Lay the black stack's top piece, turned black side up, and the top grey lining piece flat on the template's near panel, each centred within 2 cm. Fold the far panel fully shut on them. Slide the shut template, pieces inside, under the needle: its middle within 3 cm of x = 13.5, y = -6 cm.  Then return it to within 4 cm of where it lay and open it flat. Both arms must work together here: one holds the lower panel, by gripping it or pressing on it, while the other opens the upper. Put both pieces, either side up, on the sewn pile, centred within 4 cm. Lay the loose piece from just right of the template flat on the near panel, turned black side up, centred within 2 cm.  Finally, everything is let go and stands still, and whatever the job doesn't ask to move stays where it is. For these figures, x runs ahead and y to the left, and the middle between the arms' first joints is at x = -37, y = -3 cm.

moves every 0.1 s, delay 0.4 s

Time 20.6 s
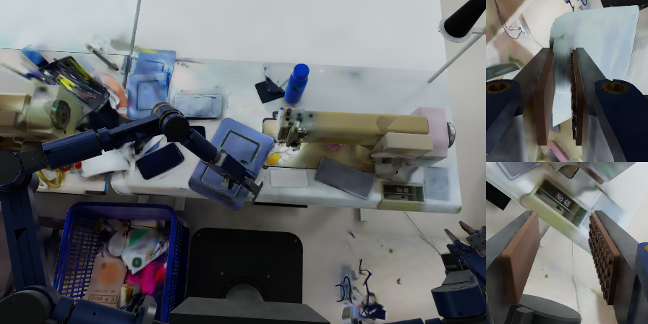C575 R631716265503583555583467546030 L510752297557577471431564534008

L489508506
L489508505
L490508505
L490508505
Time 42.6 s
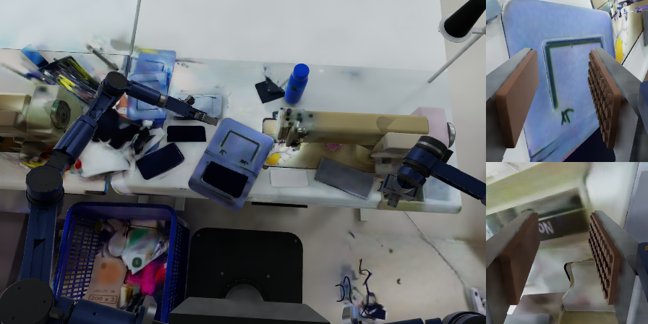C575 R614770298524597506410520538030 L476776359580559486550423459029

R497499501
hold
hold
hold
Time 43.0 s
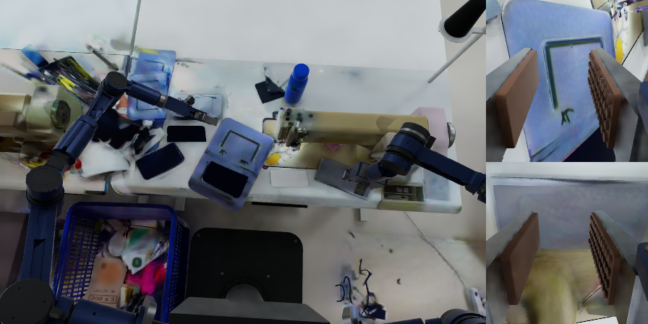C575 R587766305505599510407501536030 L476776359580559486550423459029

hold
R505503500
R509506500
R511508500
R511508500
R511508500
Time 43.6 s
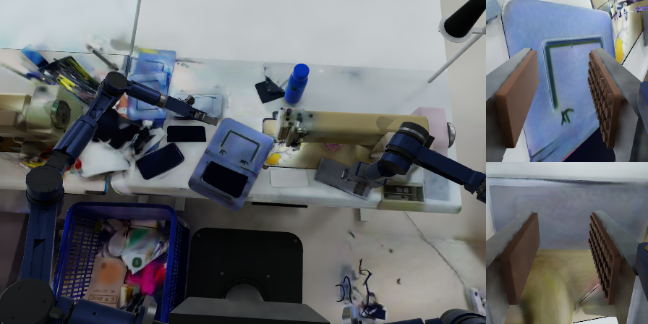C575 R587766305504599510406501535030 L476776359580559486550423459029

R511508500500499501500
R511508500
R512508501
R511508501
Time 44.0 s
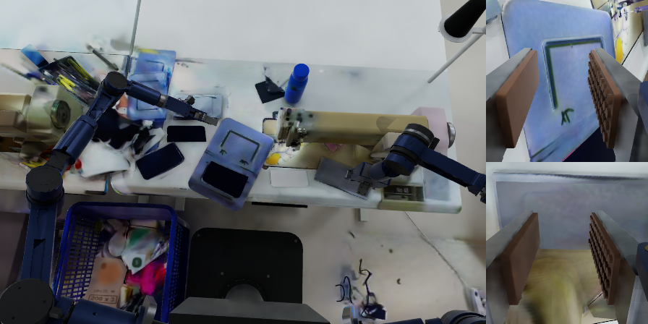C575 R591769306504599510407501535030 L476776359580559486550423459029

R511508500
R511508500499500500500
R511509500
R511509500
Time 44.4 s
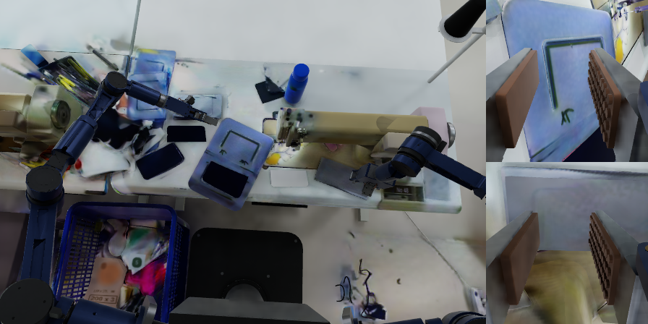C575 R595772306503599510406500534030 L476776359580559486550423459029

R511508500
R511508500
R511508500500499500500
R511508500
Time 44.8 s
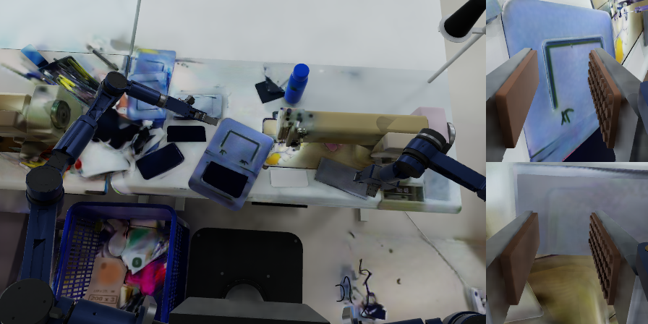C575 R599776306503600509406500534030 L476776359580559486550423459029

R511507500
R507505500
R506505500
R506506500
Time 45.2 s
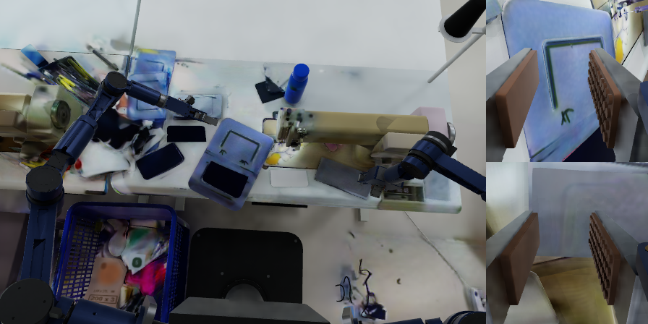C575 R603779306503600509406500533030 L476776359580559486550423459029

R506506500
R505506500
R504506500
R503506500499500500500
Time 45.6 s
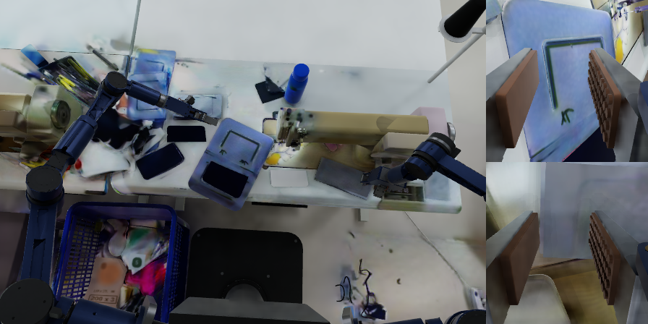C575 R606781306503600509406500533030 L476776359580559486550423459029

R502506500
R501506500
R501505500
R500504500
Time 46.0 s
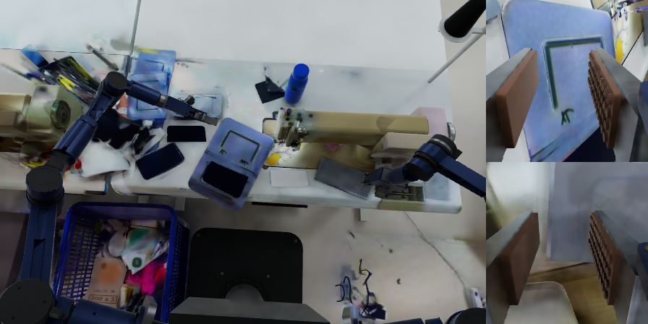C575 R609784306503600509406500533030 L476776359580559486550423459029

R500504500
R500504500
R500504500
R500503500
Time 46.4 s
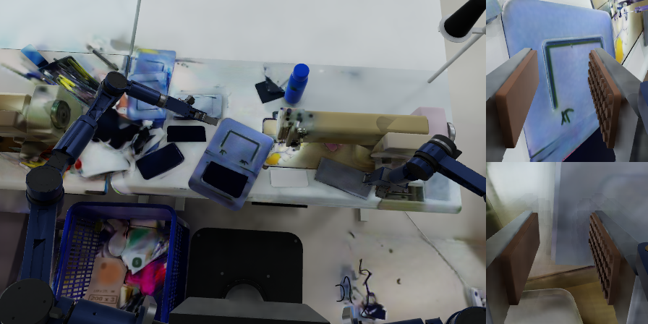C575 R609786306503600508406500533030 L476776359580559486550423459029

R500502500
R501502500
R501503500
R500503500
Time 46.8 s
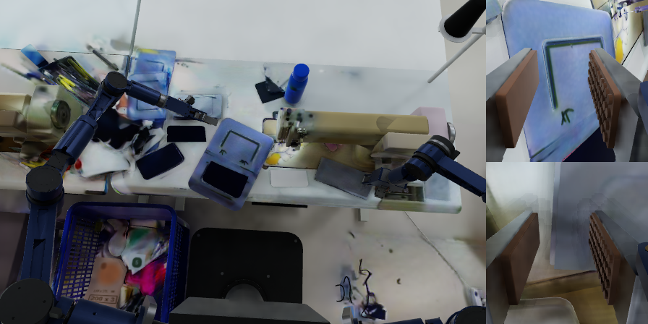C575 R609787306503600508406500533030 L476776359580559486550423459029

R500502500
R500502500
R500503500
R500503500
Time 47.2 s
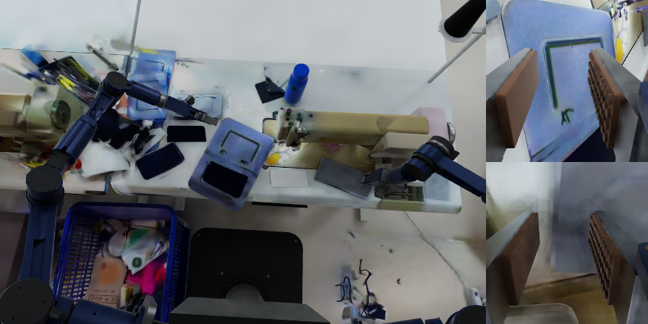C575 R609788306503600508406500533030 L476776359580559486550423459029

R500502500
R500502500
hold
hold
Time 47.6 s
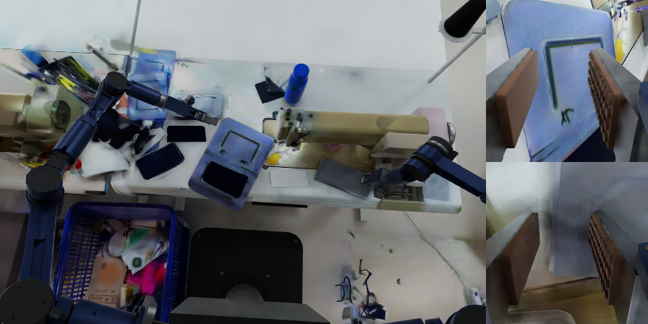C575 R609789306503600508406500533030 L476776359580559486550423459029

hold
hold
hold
R500500500500500500495
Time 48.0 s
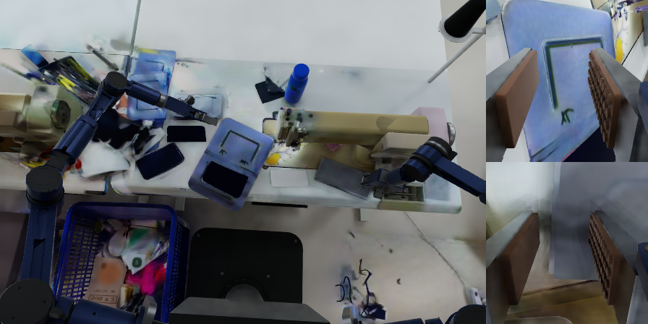C575 R609790306503600508406500533030 L476776359580559486550423459029

R500500500500500500495
R500500500500500500492
R500500500500500500492
R500500500500500500492
R500500500500499500492
R500500500500500500492
R500500500500500500493
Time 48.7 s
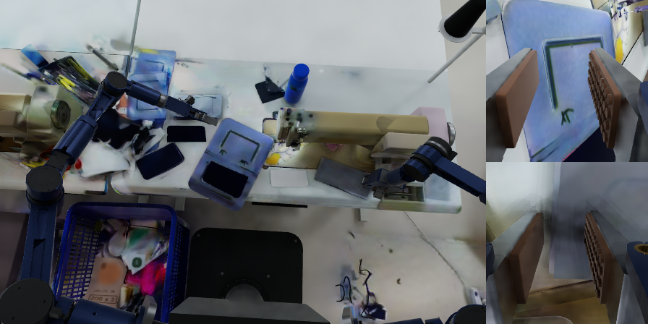C575 R609790306503600508406500533023 L476776359580559486550423459029

R500500500500500500495
R500500500500500500495
R500500500500500500495
R500500500500500500495
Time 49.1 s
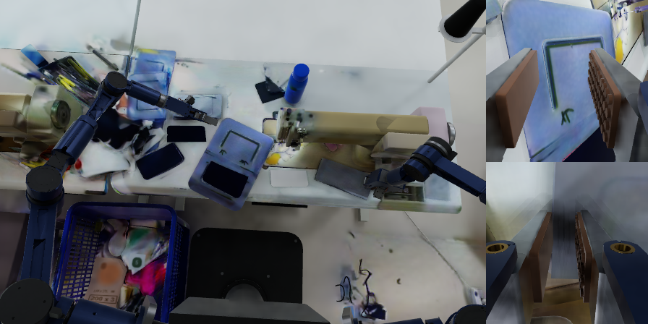C575 R609790306503600508406500533012 L476776359580559486550423459029

R500500500500500500495
R500500500500500500506
hold
hold
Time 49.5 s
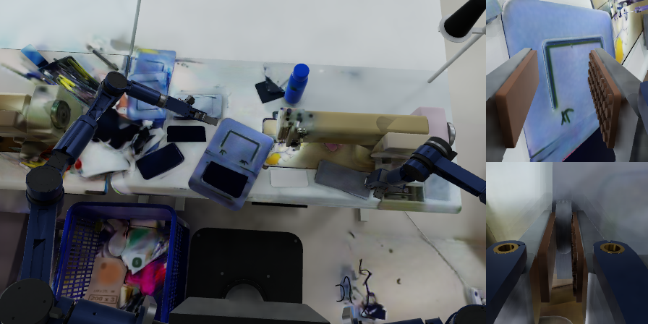C575 R609790306503600508406500533008 L476776359580559486550423459029

hold
R500495500
R500489500
R500486500
R500486500
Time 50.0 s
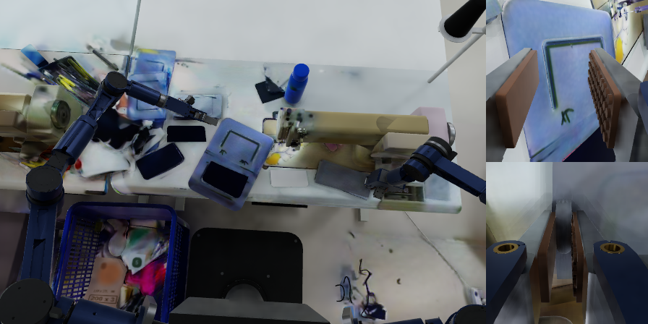C575 R609790306503600508406500533008 L476776359580559486550423459029

R500486501
R500486501
R499486500
R498486500500500501500
